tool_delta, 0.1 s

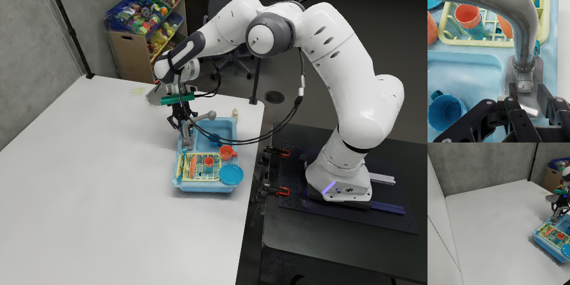R -121 768 701, 17 80 -57, -99 14 -8, 30. Camera 908, 0 76 65, 100 0 0

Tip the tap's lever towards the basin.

R500500501500500499501
